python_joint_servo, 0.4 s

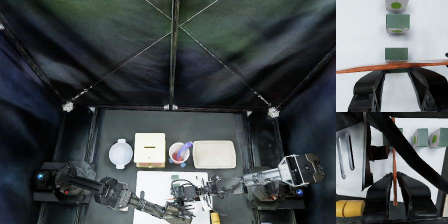R joints 7 -4 46 3 22 -4, -53 -121 63, -9 42 -90, 99 16 -2, 5. L joints -17 51 -37 22 88 -123, -82 -46 21, 43 8 -90, 20 -98 0, 36. Camera -185 16 1254, 43 0 -90, 3 -100 1
right.servo_j([0.125, -0.076, 0.798, 0.059, 0.390, -0.068])
right.gripper.move(0.005)
left.servo_j([-0.299, 0.889, -0.642, 0.382, 1.531, -2.141])
left.gripper.move(0.036)

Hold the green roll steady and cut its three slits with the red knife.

right.servo_j([0.123, -0.090, 0.785, 0.058, 0.399, -0.076])
right.gripper.move(0.000)
left.servo_j([-0.307, 0.889, -0.642, 0.382, 1.532, -2.141])
left.gripper.move(0.022)
